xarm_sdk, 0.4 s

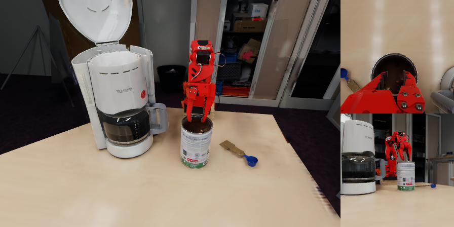R 221 -1 157, 47 2 -88, 4 -100 -1, 25. Camera 631 7 453, -81 -15 -57, -17 99 -2
arm.set_servo_cartesian([220.7, -1.1, 156.8, -179.6, -28.4, 2.1])
arm.set_gripper_position(183)

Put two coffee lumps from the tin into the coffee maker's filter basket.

arm.set_servo_cartesian([228.1, -4.4, 128.8, -180.1, -22.2, 3.6])
arm.set_gripper_position(188)
